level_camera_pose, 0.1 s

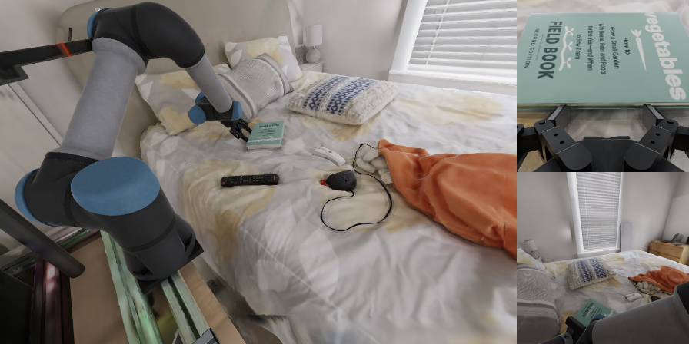R -104 492 947, 69 71 -13, -17 -1 -98, 85. Camera 502, -7 61 79, 99 12 0
R474623487569571487483499402085

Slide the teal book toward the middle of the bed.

R481622486569571487482500402085
